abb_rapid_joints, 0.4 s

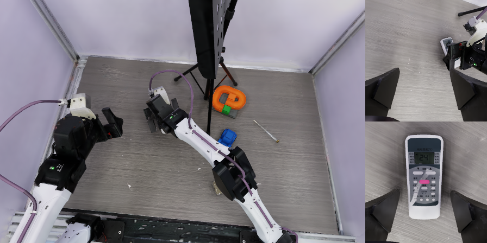R joints 46 145 126 -36 12 16, 434 104 22, 53 25 -81, 44 -90 1, 86. L joints -6 59 50 -19 -3 -19, 335 270 217, 88 -3 -48, 11 -96 26, 87. Camera 61 6 892, 40 2 -92, 7 -100 1
T_ROB_R: MoveAbsJ [45.6,145.1,125.5,-36.2,12.1,15.8], vmax, fine, tool0;
T_ROB_R: g_MoveTo 86.4;
T_ROB_L: MoveAbsJ [-5.6,59.2,49.8,-19.1,-3.4,-18.5], vmax, fine, tool0;
T_ROB_L: g_MoveTo 87.2;

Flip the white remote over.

T_ROB_R: MoveAbsJ [46.0,144.5,123.7,-33.9,12.4,15.5], vmax, fine, tool0;
T_ROB_R: g_MoveTo 87.2;
